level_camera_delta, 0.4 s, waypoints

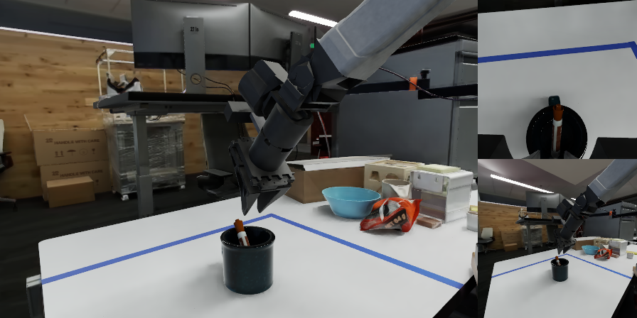R 23 156 488, -36 70 62, 88 3 47, 28. Camera 311, 0 14 99, 100 2 0

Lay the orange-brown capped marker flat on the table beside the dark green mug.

R502515500498503498499
